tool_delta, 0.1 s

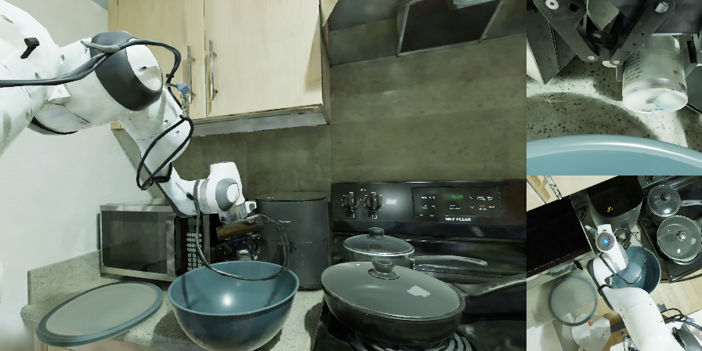R -66 279 827, 16 97 19, 97 -20 17, 54. Camera 359, 0 -2 100, 100 3 0

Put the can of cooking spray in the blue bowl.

R501511447499496499460
